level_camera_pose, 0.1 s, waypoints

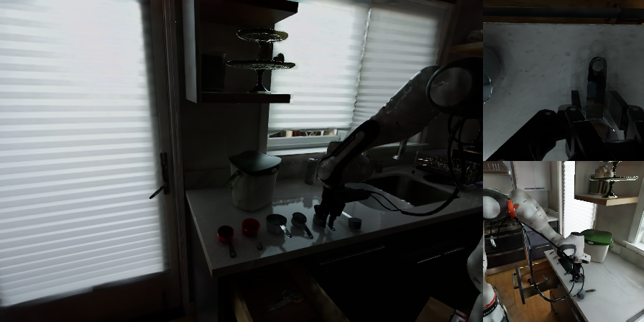R 365 517 841, 0 100 1, -94 0 -35, 35. Camera 543, 1 29 96, 100 -3 0
R591629460500600501406500465035

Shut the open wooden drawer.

R588621445500600500406500465034
